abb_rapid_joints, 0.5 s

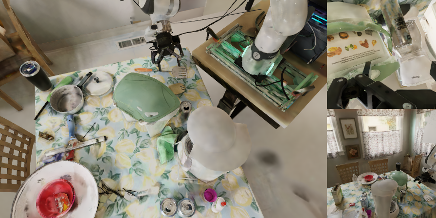R joints -58 30 0 -125 56 99 -136, 386 -218 185, 46 81 -37, -75 58 34, 88. Camera 808 215 962, -30 -34 -89, -76 65 1
MoveAbsJ [-57.7,30.3,0.2,-124.6,56.4,99.1,-136.4], vmax, fine, tool0;
g_MoveTo 87.9;

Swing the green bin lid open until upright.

MoveAbsJ [-58.2,30.5,0.1,-124.2,57.4,97.6,-137.7], vmax, fine, tool0;
